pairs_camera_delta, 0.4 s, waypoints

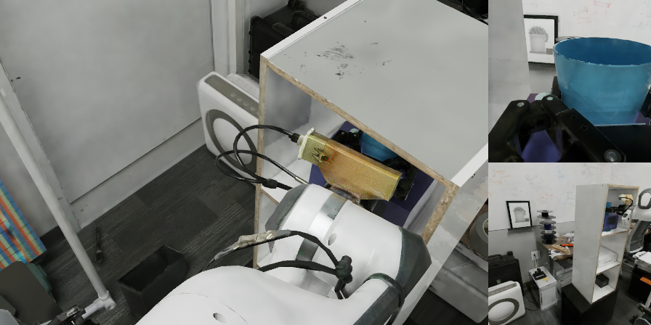R 228 -44 796, 54 -66 52, 84 42 -34, 68. Camera 745, 0 -62 -78

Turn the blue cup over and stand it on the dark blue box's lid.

rotation rx=+0.1 ry=+0.0 rz=+0.0 grip=+20
